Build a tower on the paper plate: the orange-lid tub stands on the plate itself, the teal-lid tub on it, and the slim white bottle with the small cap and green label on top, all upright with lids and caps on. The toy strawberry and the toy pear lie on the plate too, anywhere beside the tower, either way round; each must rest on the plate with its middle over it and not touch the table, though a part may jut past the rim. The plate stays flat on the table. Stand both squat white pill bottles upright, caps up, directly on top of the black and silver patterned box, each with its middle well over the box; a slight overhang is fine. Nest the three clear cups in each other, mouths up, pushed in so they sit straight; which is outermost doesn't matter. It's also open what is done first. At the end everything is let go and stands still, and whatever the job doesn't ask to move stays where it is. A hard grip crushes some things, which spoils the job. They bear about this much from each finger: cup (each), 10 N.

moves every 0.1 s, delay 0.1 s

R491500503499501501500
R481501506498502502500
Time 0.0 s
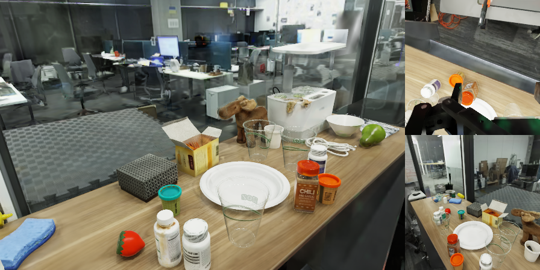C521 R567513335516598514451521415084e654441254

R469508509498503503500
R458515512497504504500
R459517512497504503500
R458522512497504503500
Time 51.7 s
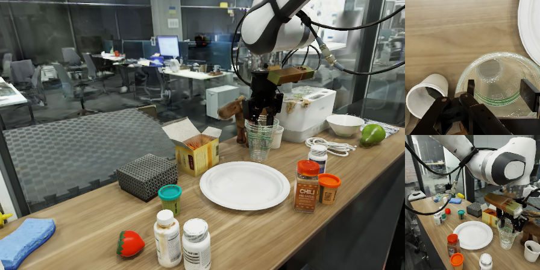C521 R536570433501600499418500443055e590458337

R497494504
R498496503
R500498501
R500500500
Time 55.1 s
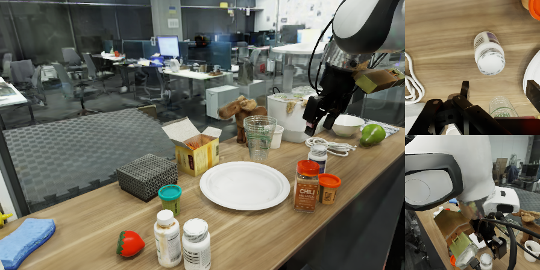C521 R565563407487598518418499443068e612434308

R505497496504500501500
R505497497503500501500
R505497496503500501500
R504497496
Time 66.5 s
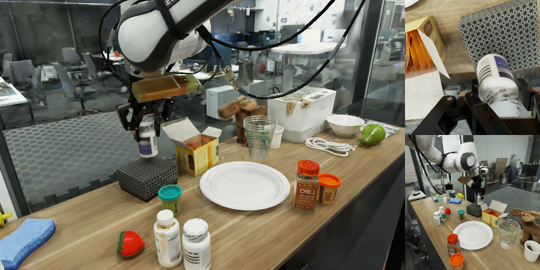C521 R457563405487597520418501443047e563474325

R493515505
R493511505501500502517
R493508505501500502517
R493506505501500502517
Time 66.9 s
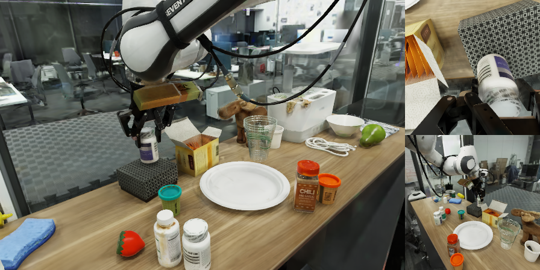C521 R458566405487597520418501443052e562475326

R493505505501500502512
R493506505
R494506505
R495505504
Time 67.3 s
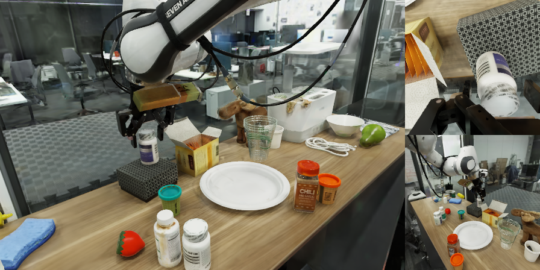C521 R457567405487597521418501442064e562475326

R496503504
R497500503
R497498503
R498498502
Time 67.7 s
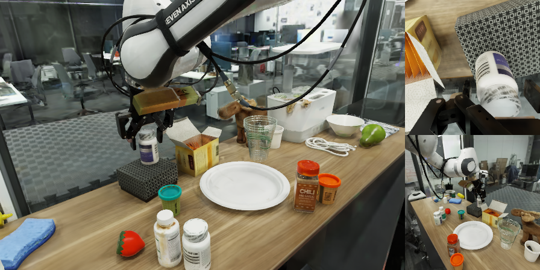C521 R456568406486597521418501442064e562476326

hold
R501490500
R502480499
R505465492499498499500
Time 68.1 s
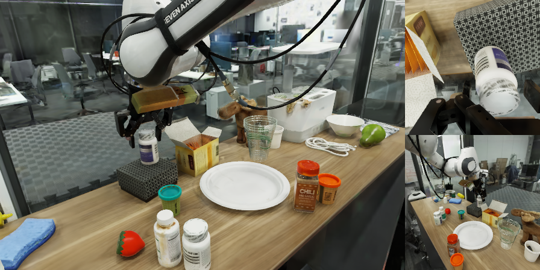C521 R455566407485596522418500443064e562476326

R510454484499497499500
R517455470498495498500
R524461457498494497500
R530470448497494496500
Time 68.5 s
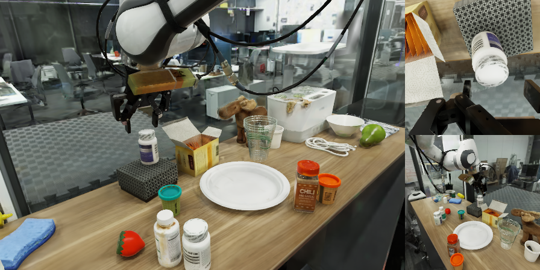C521 R454554406482596523419499442064e564471324

R535482442497493496500
R538490440498493497500
R540495440499493498500
R541499440500493498505
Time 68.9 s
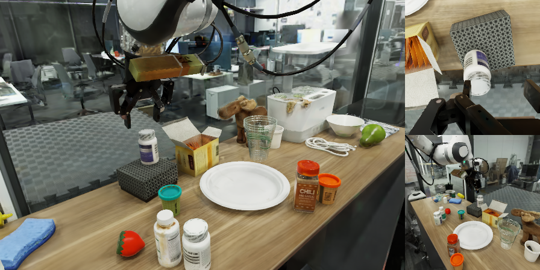C521 R458550395483596520421499439064e569461319

R541502439500494498505
R541503440500494498500
R540504440500495499500
R540505441500495499500
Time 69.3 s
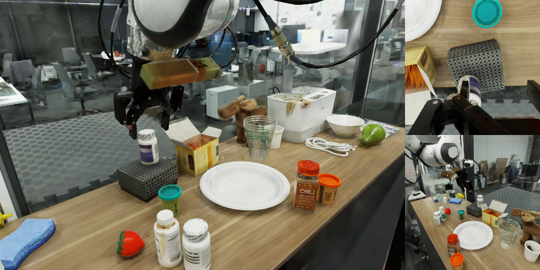C521 R466552380483597519424500435069e576450312

R540506442501495499500
R539507443501495500500
R538508443501495500500
R538509444500496500500
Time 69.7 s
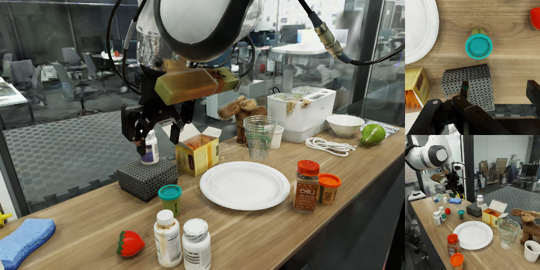C521 R473555366483597518427500432069e581444307

R538509444500496500500
R538509445501495500500
R536509448501495500500
R531505459501496500500
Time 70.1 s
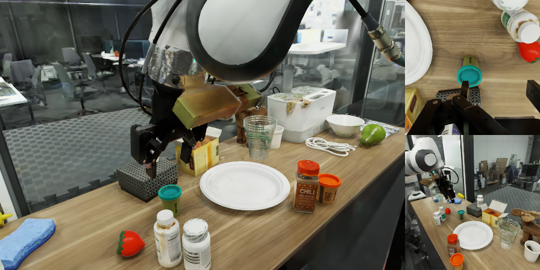C521 R479560353482597517429500429069e586440302

R529503464501496500500
R526502468501496500500
R525502470501496500500
R522501473501497500500
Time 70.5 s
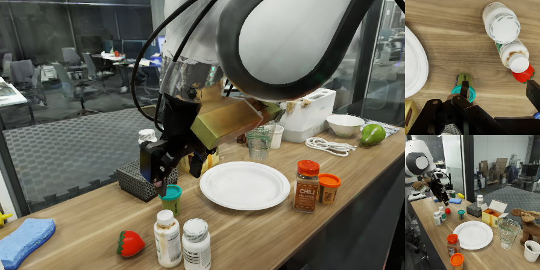C521 R483562347482597517431500427069e588438300

R520500475501497500500
R519499478501497500500
R518499479501496501500
R517499480500496501500
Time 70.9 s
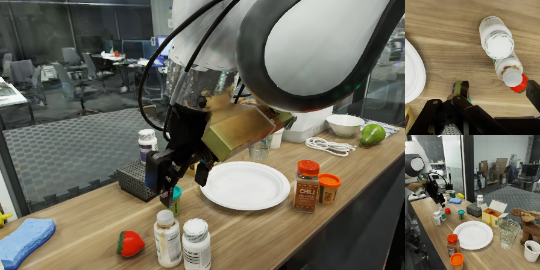C521 R485563342482597517433500426069e590437298

R517499482500496500500
R517498483501496500500
R516497483501496500500
R515497484501496500500
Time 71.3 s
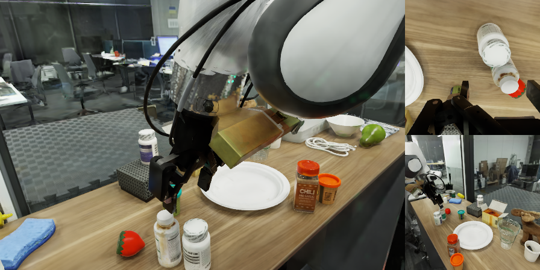C521 R487563339481597516434500425069e591437298

R514497486501496500500
R513497488501497500500
R513497490501497500500
R513497491
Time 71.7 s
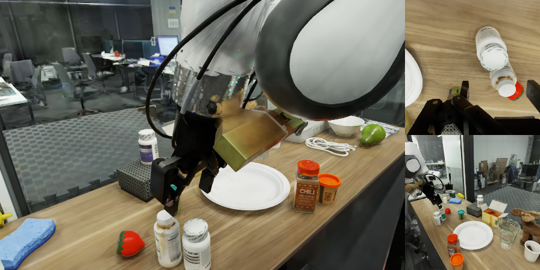C521 R487563338481597516434500425069e592436297

R512497491
R511497491
R509497494
R505498497
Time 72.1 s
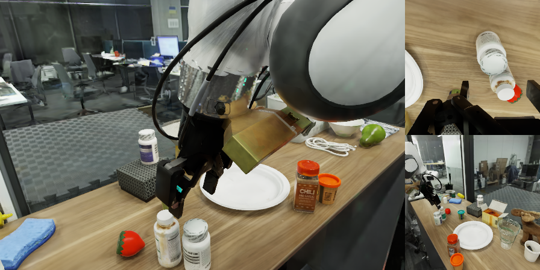C521 R490563336481597516436500423069e594435296

R502499500
hold
R498502502
R498502502
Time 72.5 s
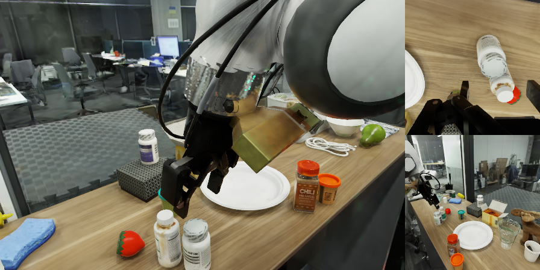C521 R491562336481597517436501423069e595435295

R498502502
R498502502
R498502502
R498502502
R498502502
R498502501
R498502501
R497501501
R497500501
R497500501
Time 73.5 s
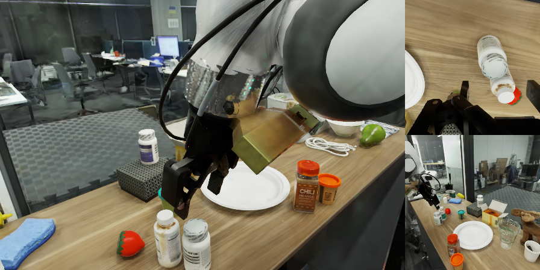C521 R491563336481597516436501423069e595435296

R498500500
hold
hold
hold
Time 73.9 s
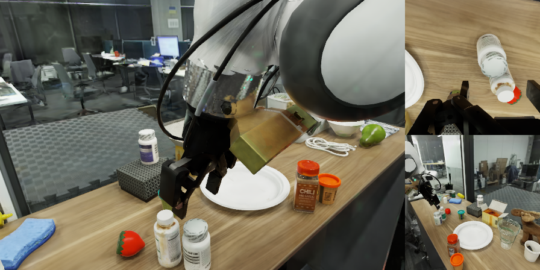C521 R490563336481597516436500423069e594435296

hold
R497511500
R494523501
R494534501
R494541501
R496540502
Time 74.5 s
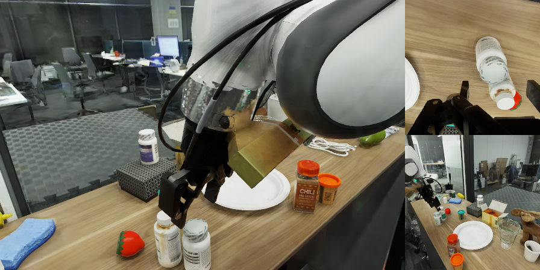C521 R489570336481597516438500422069e590437298

R497536502
R497528501
R498521500
R499513499
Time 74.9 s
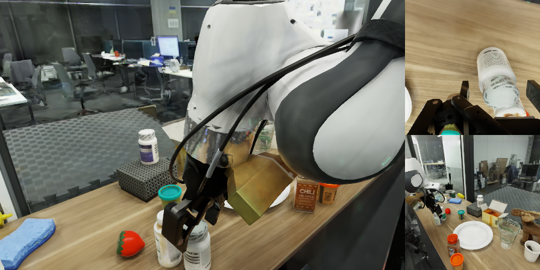C521 R490579336481597515438500422069e584441301

R500508499
R500504500501502501460
R499501500501502501460
R499500500501502501460
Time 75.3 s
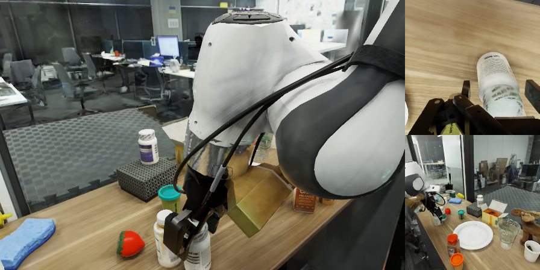C521 R489582336481597515438500422057e582442302

R500499500500502501460
R500499500500502501460
R500499499500502501460
R500499499500502501460
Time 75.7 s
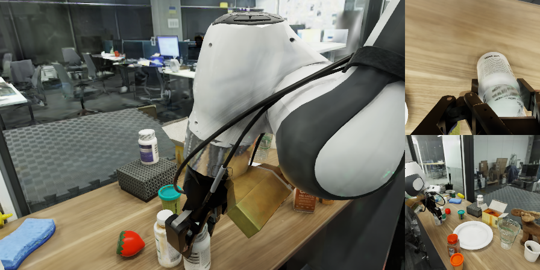C521 R489582336481597515437500422047e582442302

R500500499501501500460
R501500499
hold
hold
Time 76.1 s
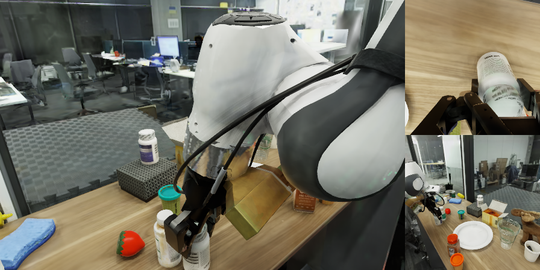C521 R489582336481597516436500423047e582442301

hold
R504496500
R506492498
R506483498
R507474498
R509464497
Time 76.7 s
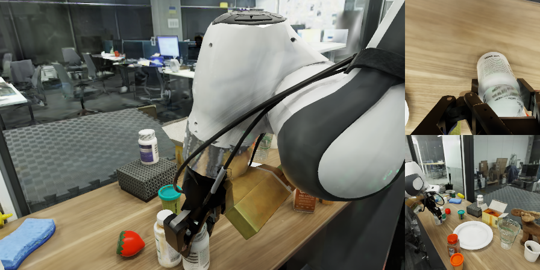C521 R488581336480596517436500423047e583441301

R512459496
R514448494
R516440493
R517429493
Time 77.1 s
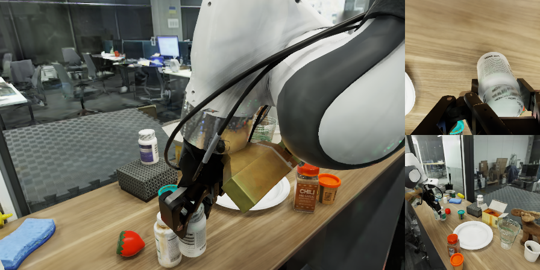C521 R488571337479596518435500424047e589438298

R517422493
R510433504498500498490
R502448516498501498490
R494464524498502498490
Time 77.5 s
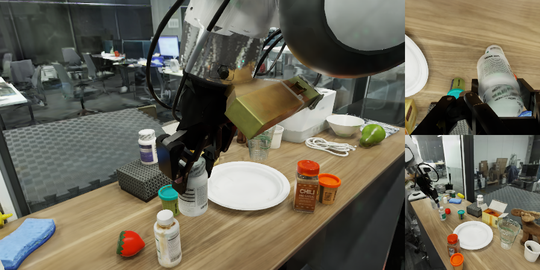C521 R489549338479596518434500425047e600433293

R486483532498502498490
R480496535498502497490
R475504539497502497490
R479507529497501497490
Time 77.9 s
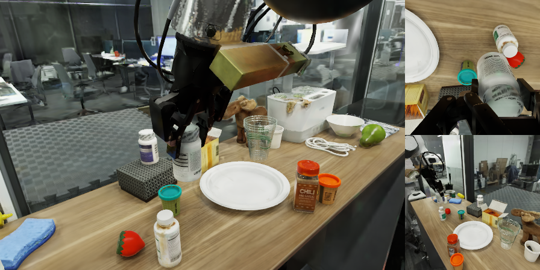C521 R486543347480596520431500428047e600433294

R477510530497501498490
R476511531497501498490
R474512536497501498490
R479509528497500498490
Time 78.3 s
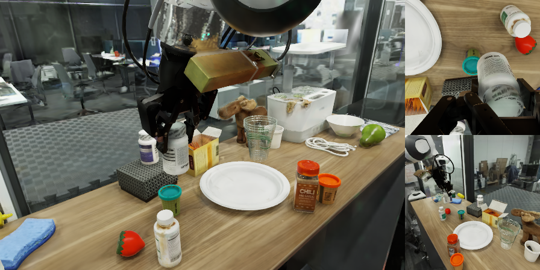C521 R480546356481596521428501430047e593437299

R477511529497501498490
R476512530497501498490
R473513534497502498490
R478511528497501498490
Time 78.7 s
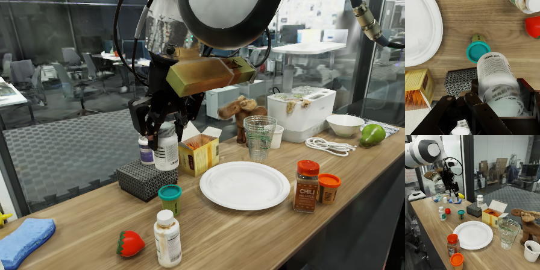C521 R474550367482596522426501433047e584442305

R476512530496501498490
R475513531496501498490
R473514535496502499490
R477512528497501499490
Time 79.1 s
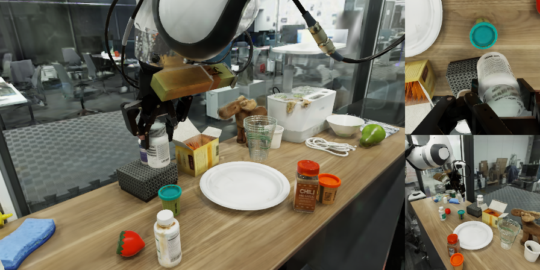C521 R469553375483596522424501435047e578447309

R478512526497501499490
R480510522497501499490
R481508520496501499490
R485506516496501499490
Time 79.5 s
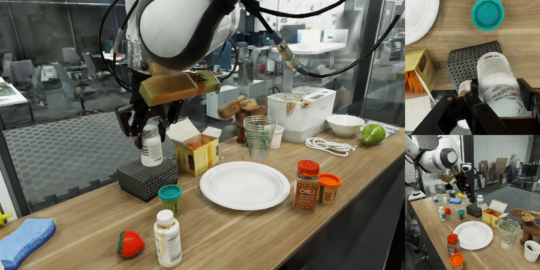C521 R464557383484596523422502438047e572454313

R487505514496502499490
R489503512496502499490
R490502509496502499490
R490502508496502499490
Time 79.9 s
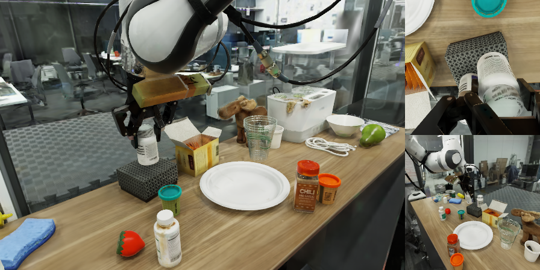C521 R460558388485596523420502439047e569458316

R492502506496502500490
R492502506496503500490
R493502505496503500490
R494501505496503500490
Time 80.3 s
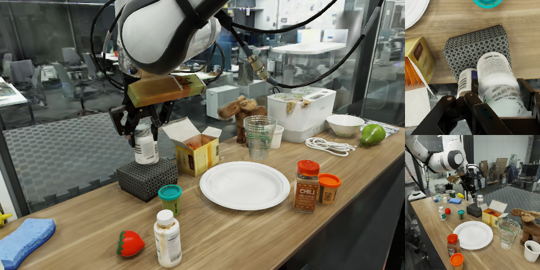C521 R458559391485596524419502441047e567461317

R495501502496502500490
R497500500496502499490
R498500499496501499490
R499500498496501499490
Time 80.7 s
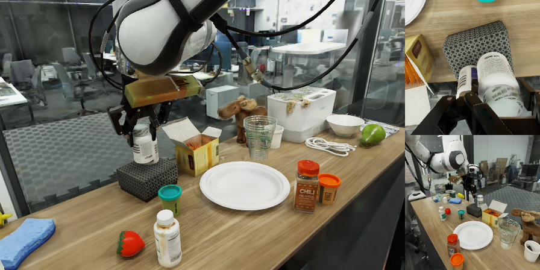C521 R457559392485596524419502442047e566463318

R499500498496501500490
R499500497496501500490
R499499498497500500490
hold
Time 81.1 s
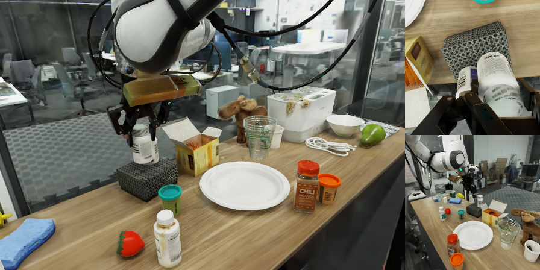C521 R457559391486597522418501443047e566463318

hold
hold
hold
hold
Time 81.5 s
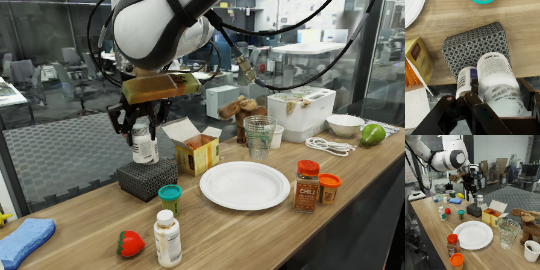C521 R457559392486597521418500443047e566463318

hold
hold
hold
hold
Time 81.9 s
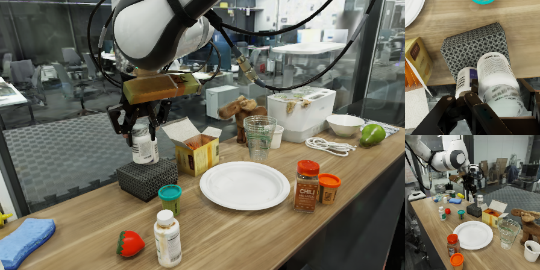C521 R457559391486597521418500442047e565464319

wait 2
R498505502
R495511505
R495516504
R495519504
R495519503
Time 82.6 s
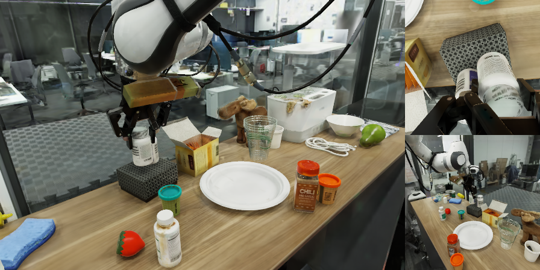C521 R457561392486597520418500442047e565465319

R495517503
R495513503
R495510503
R495506503501500502517
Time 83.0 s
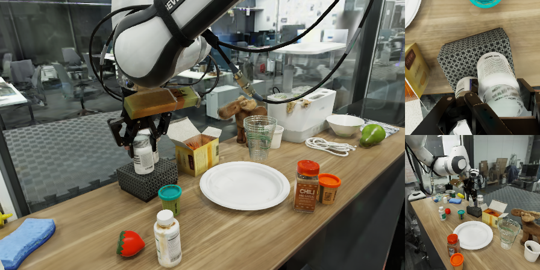C521 R457566392487597519418501442047e564467320

R495503503501500502517
R495501503501500502517
R496501503501500502512
R496501502
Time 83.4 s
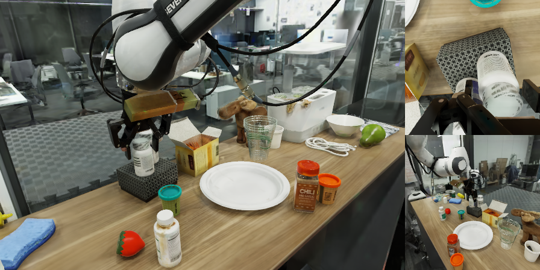C521 R456567392487597520418501442064e563468320

R497502502
R498502501
R499502501
hold
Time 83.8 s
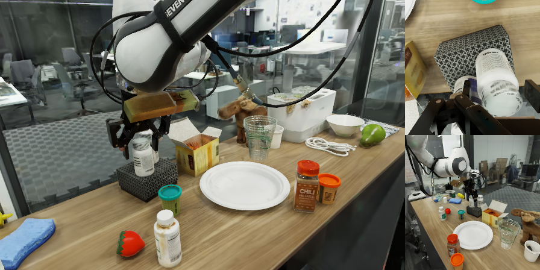C521 R456568392486597520419500442064e563468320

hold
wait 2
R500489499
R500480499
R501463498499500498500
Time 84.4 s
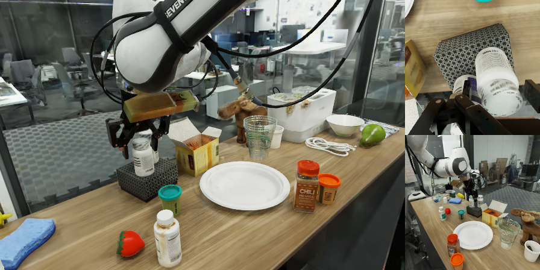C521 R455566393484597521419499442064e563468320

R504450495496499496500
R508453479495498495500
R510463464495498495500
R512476456495498495500
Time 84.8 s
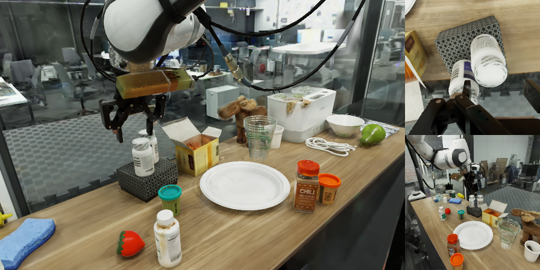C521 R453554391485597518419499441064e564466319

R515494450495498494500
R518506447495499494500
R521512447495500494500
R522516447496501494500
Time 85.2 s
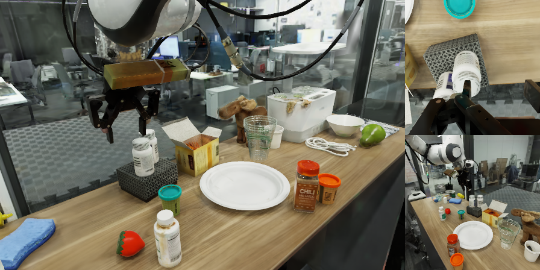C521 R453554378488598513421499438064e565462316

R522517448496501494500
R521517449496501495500
R520518451497501496500
R519519452497501496500
